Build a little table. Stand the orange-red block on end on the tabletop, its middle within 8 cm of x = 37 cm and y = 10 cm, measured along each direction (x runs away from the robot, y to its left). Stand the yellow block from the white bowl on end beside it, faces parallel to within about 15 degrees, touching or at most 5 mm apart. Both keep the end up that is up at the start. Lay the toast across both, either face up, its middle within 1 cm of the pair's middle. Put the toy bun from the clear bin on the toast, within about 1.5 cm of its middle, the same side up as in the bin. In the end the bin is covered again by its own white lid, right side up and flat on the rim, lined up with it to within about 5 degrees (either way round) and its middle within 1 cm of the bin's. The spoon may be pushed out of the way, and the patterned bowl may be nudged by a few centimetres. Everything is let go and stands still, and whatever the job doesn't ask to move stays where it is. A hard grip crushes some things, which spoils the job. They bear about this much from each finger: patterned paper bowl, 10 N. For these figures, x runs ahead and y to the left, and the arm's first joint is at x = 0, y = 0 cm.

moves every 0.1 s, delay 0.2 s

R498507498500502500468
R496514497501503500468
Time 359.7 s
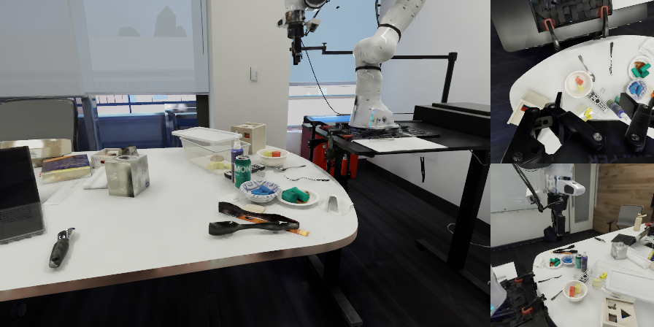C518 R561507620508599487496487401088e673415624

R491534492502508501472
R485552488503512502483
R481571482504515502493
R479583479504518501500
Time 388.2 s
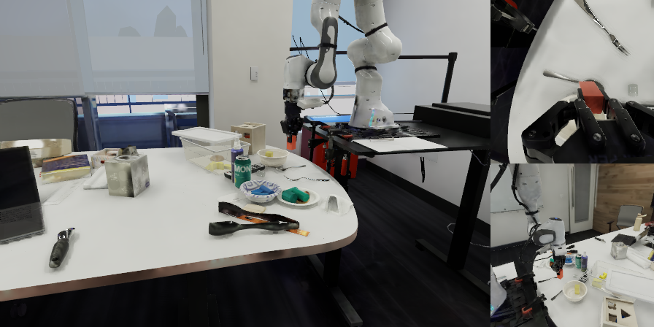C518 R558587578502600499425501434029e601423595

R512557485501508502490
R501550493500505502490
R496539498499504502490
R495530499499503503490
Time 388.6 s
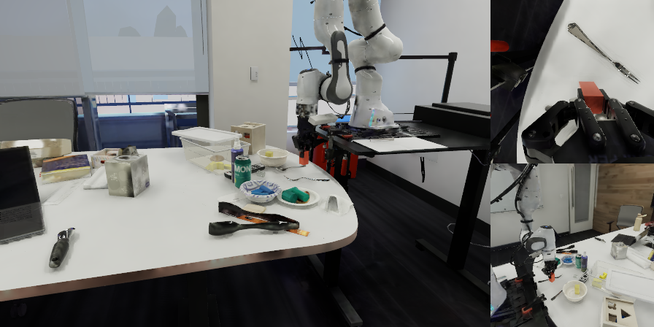C518 R566601571502600501419502441029e594432584

R496519499498502503490
R496511498498502502490
R497506497498501502490
R496503496498501502490
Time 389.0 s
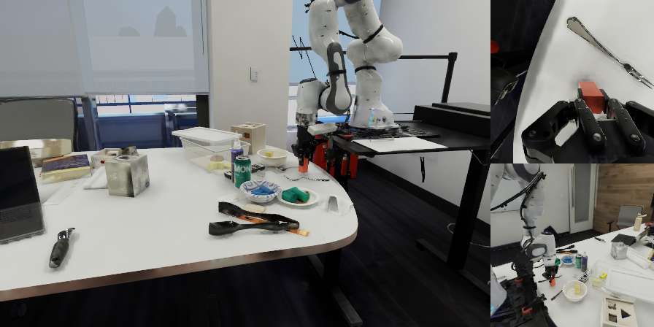C518 R566608572502600502419502442029e589439582

R497503496498501502490
R498503497498501502490
R499503498
R499503500
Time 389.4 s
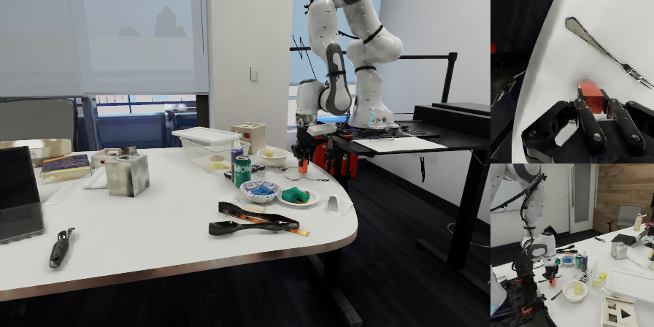C518 R565608571501600501418501442029e588440582

R500502500
hold
hold
hold
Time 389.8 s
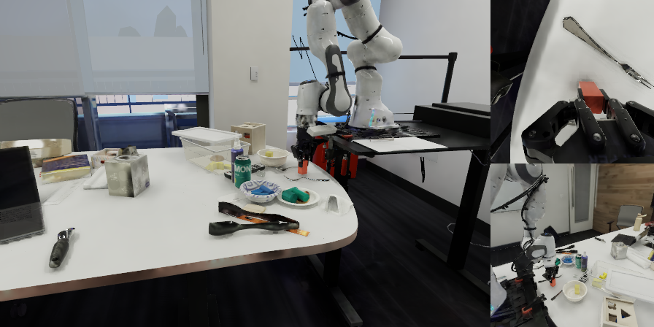C518 R565609571500600500418500443029e587441582

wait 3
R500502500
R500505500
R500505501
R500504501
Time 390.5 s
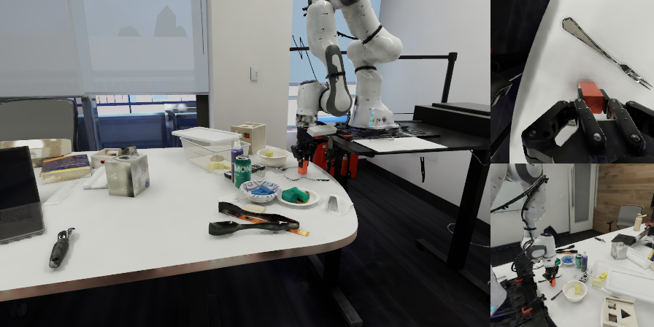C518 R565609570500600500418500443029e586441582

R500503501500500500531
R500502501500500500531
R499502500500500500531
R500502500500500500522
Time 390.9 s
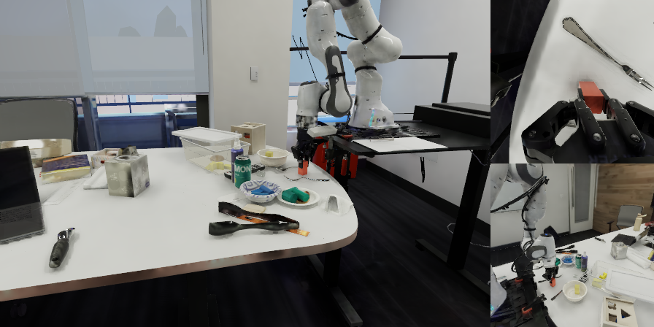C518 R565609570500600500418500443043e586442582

R500502501500500500512
hold
hold
hold
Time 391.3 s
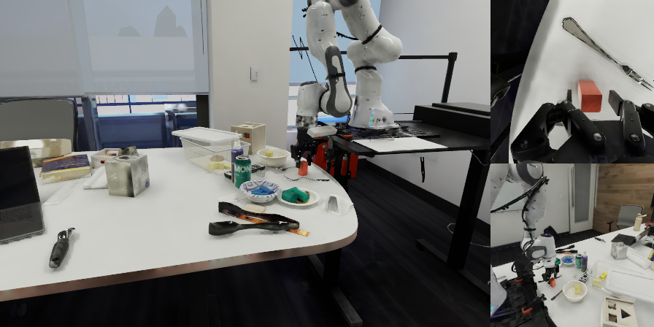C518 R565610570500600500418500443061e586442582

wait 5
R500492499
R500485500
R496466503500501500500
R494448507500502500500
R485439520500516500500
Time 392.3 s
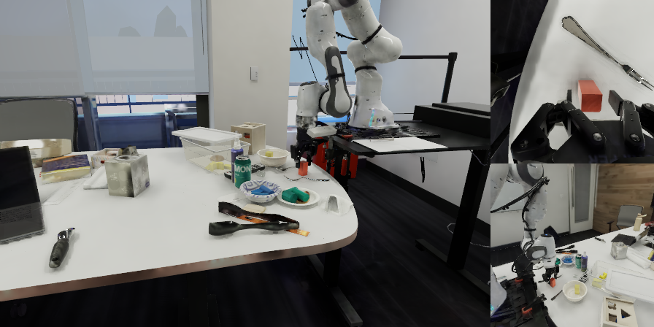C518 R564609570499600499418499443061e587440583

R478435531500529499500
R470442542500541499489
R465451547499547499489
R461464549499550500493
